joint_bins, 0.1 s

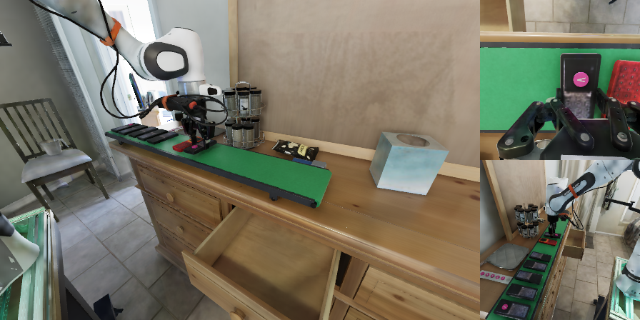R joints -6 11 1 -121 -2 132 -17, 565 -48 68, -2 -2 -100, -25 97 -1, 53. Camera 250 -611 335, 59 66 -47, 73 -68 -4

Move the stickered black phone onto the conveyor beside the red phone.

128 128 128 128 128 128 128 39
